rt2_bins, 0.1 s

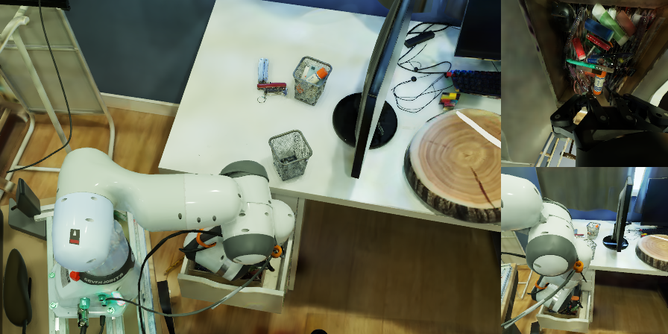R 272 205 -282, -24 29 -93, -32 -92 -21, 33. Camera 183 -659 1476, 12 55 -83, 98 -21 0

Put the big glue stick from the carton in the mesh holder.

0 128 127 124 126 129 126 158
